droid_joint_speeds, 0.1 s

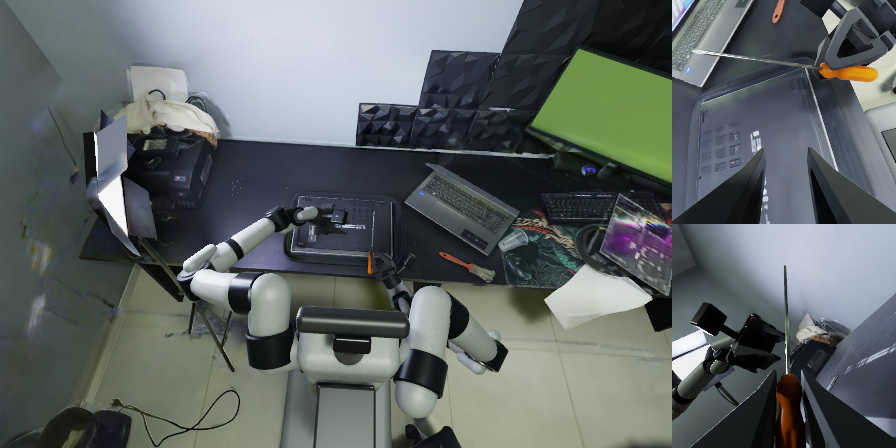R joints 1 51 -53 -100 97 -34 -60, 392 -81 106, 67 59 46, 64 -15 -75, 19. L joints -35 50 -48 -106 10 -2 -51, 448 19 153, 5 -78 -63, -94 18 -30, 31. Camera -170 23 1191, 52 2 -85, 6 -100 1

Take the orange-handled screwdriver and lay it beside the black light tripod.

[0.00, 0.00, 0.00, 0.00, 0.00, 0.00, 0.00, 1.00, 0.21, 0.12, -0.01, -0.25, 0.44, 0.21, 0.50, 0.65]
